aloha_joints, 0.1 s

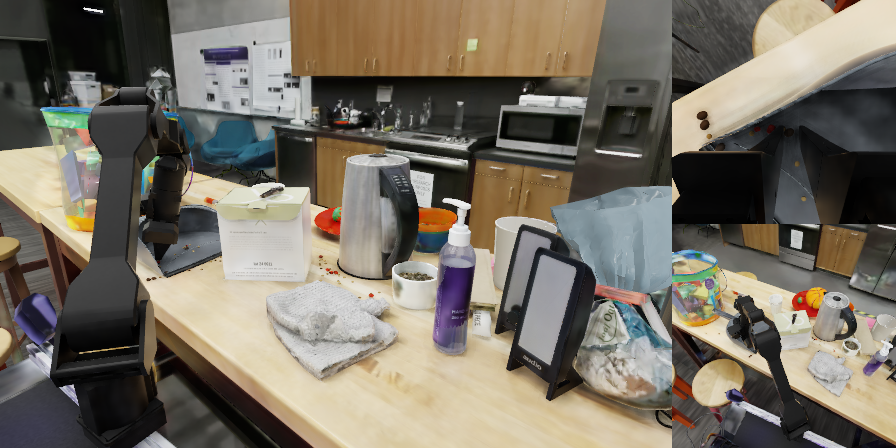R joints 46 138 113 -65 -15 -96, 291 368 22, -17 18 -97, 61 79 4, 14. Camera -163 -399 362, 78 54 -33, 57 -82 -1
[0.810, 2.405, 1.979, -1.128, -0.257, -1.677, 0.16]

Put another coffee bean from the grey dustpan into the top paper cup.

[0.812, 2.405, 1.962, -1.110, -0.251, -1.674, 0.15]
